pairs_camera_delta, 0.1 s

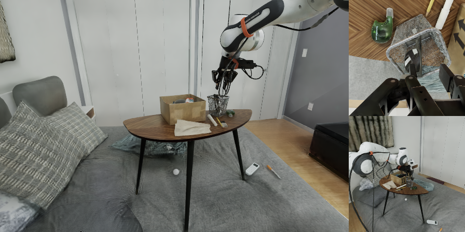R 248 -154 1000, -11 80 58, -97 5 -25, 38. Camera 330, -3 -95 -30

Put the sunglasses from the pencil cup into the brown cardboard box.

position x=-1 y=-1 z=+3 rotation rx=-0.1 ry=-0.5 rz=+0.1
